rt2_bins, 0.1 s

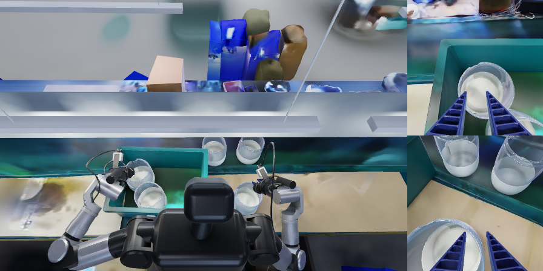R 341 -312 211, 61 30 -73, 46 -89 1, 32. L 397 383 285, 73 -1 -68, -1 -100 0, 32. Camera -177 6 1416, 56 -2 -82, -2 -100 2

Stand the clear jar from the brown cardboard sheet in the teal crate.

0 122 122 126 127 131 131 177 128 136 127 128 128 129 175
